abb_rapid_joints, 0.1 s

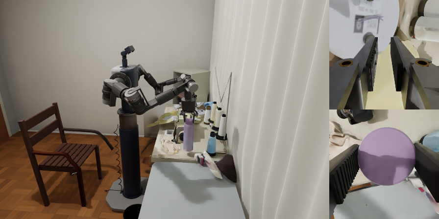R joints -10 41 35 -73 94 103 -55, 550 -389 263, 7 36 -93, 98 -17 1, 54. L joints -119 -56 103 -89 -72 79 -43, 623 416 104, 35 -61 -71, 36 -61 71, 15. Camera 531 -1772 849, -10 93 -34, 99 11 0
T_ROB_R: MoveAbsJ [-9.7,41.4,35.3,-72.9,93.9,102.6,-54.7], vmax, fine, tool0;
T_ROB_R: g_MoveTo 54.2;
T_ROB_L: MoveAbsJ [-119.0,-56.0,103.3,-88.6,-71.7,79.0,-43.5], vmax, fine, tool0;
T_ROB_L: g_MoveTo 14.5;

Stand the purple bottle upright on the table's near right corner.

T_ROB_R: MoveAbsJ [-9.2,40.6,34.9,-74.5,94.9,103.1,-56.1], vmax, fine, tool0;
T_ROB_R: g_MoveTo 44.3;
T_ROB_L: g_MoveTo 16.0;
